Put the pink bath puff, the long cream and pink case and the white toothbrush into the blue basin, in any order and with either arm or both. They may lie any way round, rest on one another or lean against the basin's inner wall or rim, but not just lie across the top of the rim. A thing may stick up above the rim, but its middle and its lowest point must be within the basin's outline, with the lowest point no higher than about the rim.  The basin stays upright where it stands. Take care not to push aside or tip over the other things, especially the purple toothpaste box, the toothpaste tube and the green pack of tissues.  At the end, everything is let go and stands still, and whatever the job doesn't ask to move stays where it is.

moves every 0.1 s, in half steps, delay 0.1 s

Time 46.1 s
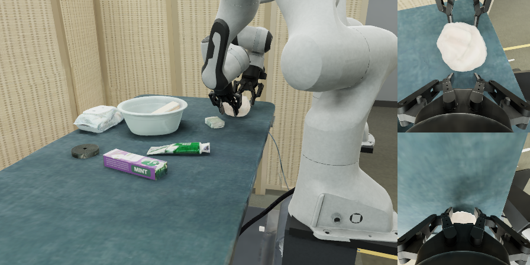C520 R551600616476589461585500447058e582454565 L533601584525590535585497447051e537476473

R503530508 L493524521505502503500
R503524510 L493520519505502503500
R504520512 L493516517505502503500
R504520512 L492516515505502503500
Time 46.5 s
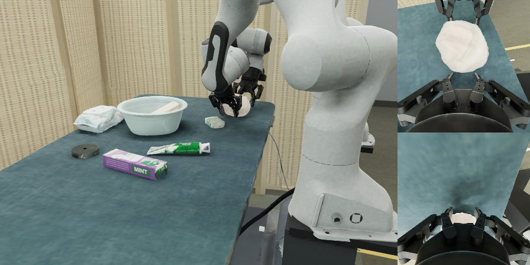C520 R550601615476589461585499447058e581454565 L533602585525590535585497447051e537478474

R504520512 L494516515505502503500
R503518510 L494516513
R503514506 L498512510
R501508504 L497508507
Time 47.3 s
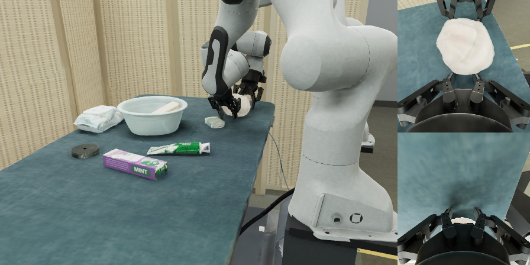C520 R551604617477590463585500447058e580456567 L532605587524590537584500446051e537481475

L501496496
L503496495
L503496495
L503496495
L501496494
L501496494
L501496494
L501496494
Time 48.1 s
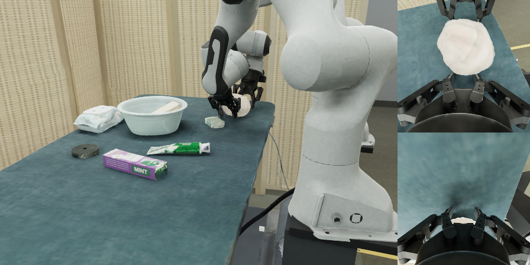C520 R551604617477590463585500447058e580456567 L532605588524590537584500446051e537481475

L501498494
L501500494
L503500493
L501500494
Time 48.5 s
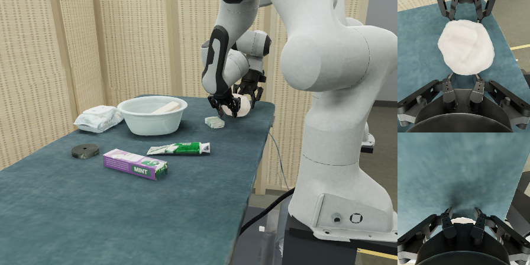C520 R551604617477590463585500447058e580456567 L532604588524590537585500447051e537480475

L501500496
hold
hold
hold
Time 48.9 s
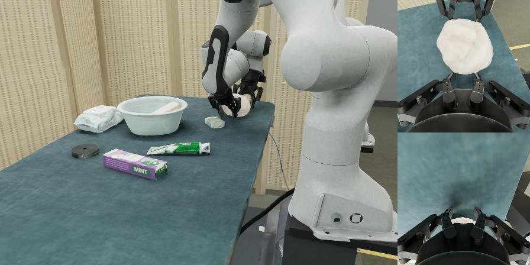C520 R551604617477590463585500447058e580456567 L532604587524590537584500446051e537480475

R497498490 L505500507
R491498483 L508500513
R486498474 L513500520
R482496464 L516498528
R482482464 L515486532
R485468468 L511472533
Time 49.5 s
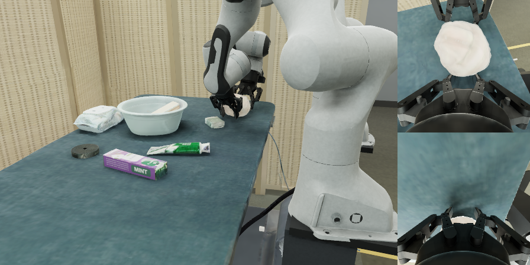C520 R550604616477590462585500447058e580456566 L534604587524590536584500445051e538480475

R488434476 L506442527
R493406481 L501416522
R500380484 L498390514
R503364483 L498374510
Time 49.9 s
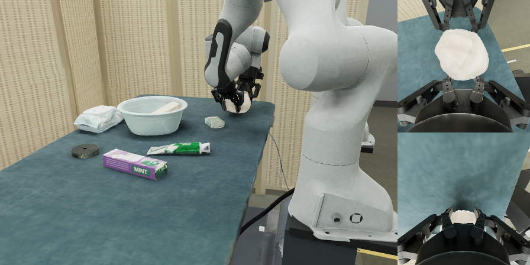C520 R547597614477590462585500447058e583452562 L535597590524590537584500445051e540477474

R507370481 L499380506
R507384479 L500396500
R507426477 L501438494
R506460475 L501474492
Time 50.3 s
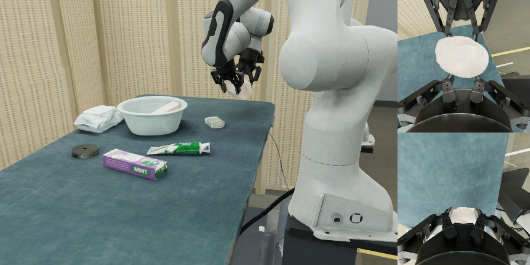C520 R547579614476590463585501447058e593445553 L535578592525589538584500445051e543469469

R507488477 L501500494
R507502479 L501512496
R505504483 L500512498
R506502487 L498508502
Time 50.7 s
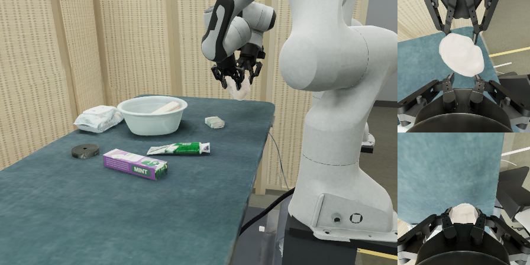C520 R547576613475589463585502447058e596444550 L535576591525589537584499446051e544467467

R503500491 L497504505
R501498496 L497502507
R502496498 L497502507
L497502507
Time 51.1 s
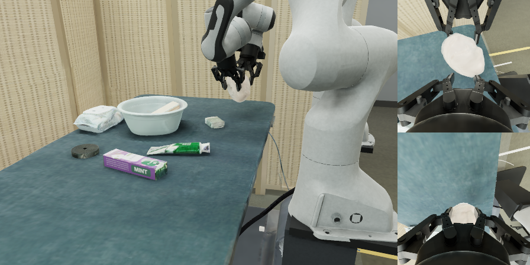C520 R547576611477590462585499447058e596444550 L535576591524590536584499446051e544467467

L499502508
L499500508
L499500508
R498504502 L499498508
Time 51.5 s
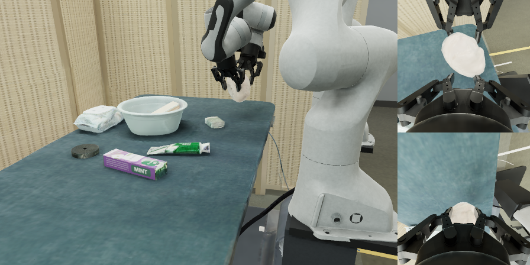C520 R548576611477590463584500447058e597443549 L535577591524590536584499446051e544467468

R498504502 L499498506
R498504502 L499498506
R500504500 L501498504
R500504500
